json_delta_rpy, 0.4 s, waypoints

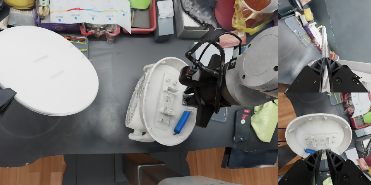R 234 -13 249, 6 12 -99, 95 -31 1, 11. L 225 347 317, 76 -48 -44, 31 -33 89, 8. Camera 152 196 712, 19 -18 -97, -3 -98 18

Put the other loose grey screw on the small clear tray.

{"right": {"position": {"x": -14.4, "y": -137.4, "z": -86.7}, "rotation": {"roll": -4.7, "pitch": 3.0, "yaw": -14.6}, "grip": 0.11}, "left": {"grip": 0.00}}
